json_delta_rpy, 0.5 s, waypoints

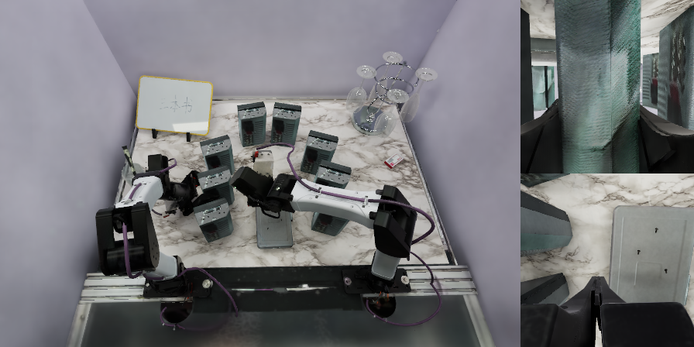R 246 65 125, 64 18 -75, 11 -98 -14, 3. L 281 205 97, 23 -66 -71, 94 34 -1, 59. Camera -146 61 940, 50 -1 -87, -2 -100 1

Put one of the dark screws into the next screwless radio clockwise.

{"right": {"position": {"x": 11.5, "y": 35.6, "z": 100.2}, "rotation": {"roll": 6.5, "pitch": -27.2, "yaw": 1.6}, "grip": 0.00}, "left": {"position": {"x": 0.1, "y": 0.0, "z": 0.0}, "rotation": {"roll": 0.0, "pitch": 0.1, "yaw": 0.1}, "grip": 0.53}}
